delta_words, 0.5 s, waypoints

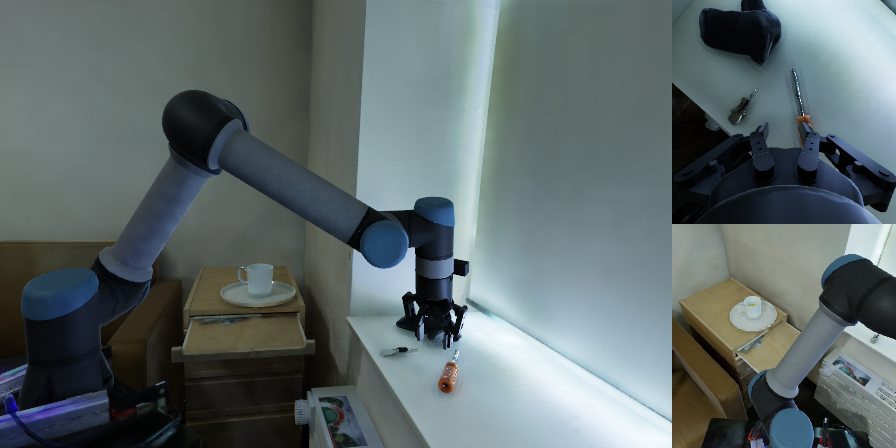R 216 361 851, 8 98 17, 81 3 -59, 51. Camera 508, 0 14 99, 100 -2 0

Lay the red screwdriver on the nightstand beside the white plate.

R right 25 down 17 near 43 tipaway 3 ccw 14 tipright 4 open 7
